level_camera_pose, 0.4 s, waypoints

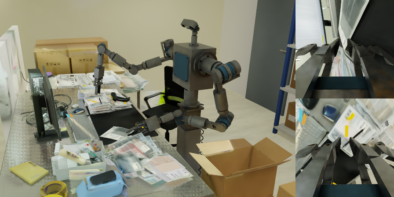R -403 717 2110, -15 99 7, 41 0 91, 26. L -127 855 1668, -93 33 -16, 33 94 5, 24. Camera 886, 0 34 94, 100 0 0
R399679778485599507541500591026 L468714667407533484533594505024

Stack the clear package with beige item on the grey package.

R399680778485599507541500591027 L471704667407533483533594505026
